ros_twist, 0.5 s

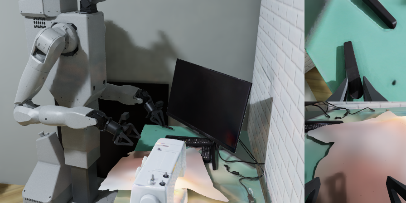R 449 -253 119, 93 -2 -37, -1 -100 2, 89. L 445 177 24, 71 -36 -60, -49 -87 -6, 21. Camera 1042 -1661 871, -32 88 -34, 94 34 0

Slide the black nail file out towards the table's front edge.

right_twist: {linear: {x: 0.000, y: 0.000, z: 0.000}, angular: {x: 0.00, y: 0.00, z: 0.00}}
right_gripper: {position: 0.089}
left_twist: {linear: {x: -0.031, y: -0.133, z: -0.003}, angular: {x: -0.01, y: 0.00, z: -0.10}}
left_gripper: {position: 0.008}
